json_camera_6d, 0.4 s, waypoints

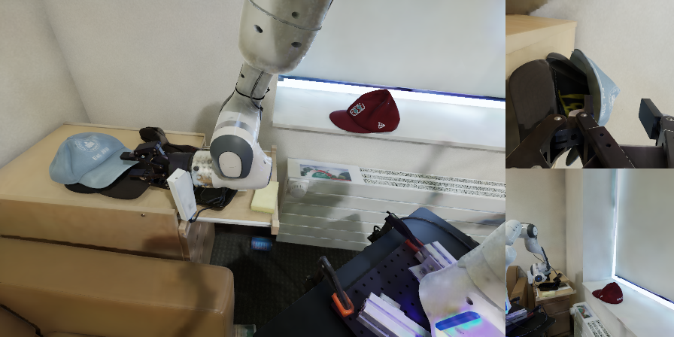R -304 -9 602, -99 -5 9, -2 -74 -67, 47. Camera 506, 7 -77 -64
{"arm": {"position": [-0.304, -0.009, 0.602], "rotation": [-0.103, 0.667, -0.738, -0.020, -0.743, -0.669], "gripper": 0.047}}

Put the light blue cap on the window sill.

{"arm": {"position": [-0.325, -0.007, 0.615], "rotation": [-0.122, 0.656, -0.745, -0.026, -0.752, -0.658], "gripper": 0.047}}
